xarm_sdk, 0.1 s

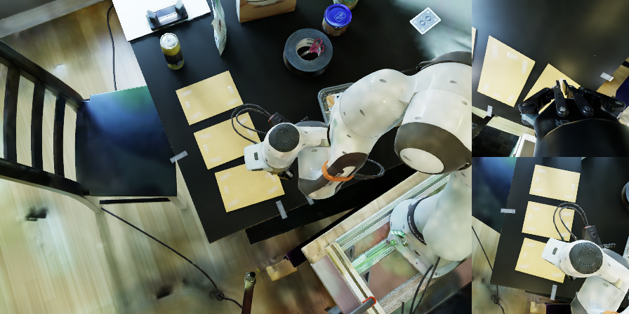R 358 248 48, 2 2 -100, -93 -36 -2, 13. Camera 152 485 1383, 22 -12 -97, -54 -84 -1
arm.set_servo_cartesian([357.7, 247.6, 47.6, -178.7, 0.6, -68.8])
arm.set_gripper_position(126)

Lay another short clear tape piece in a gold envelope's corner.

arm.set_servo_cartesian([388.4, 242.0, 34.3, -180.0, -0.2, -88.5])
arm.set_gripper_position(31)
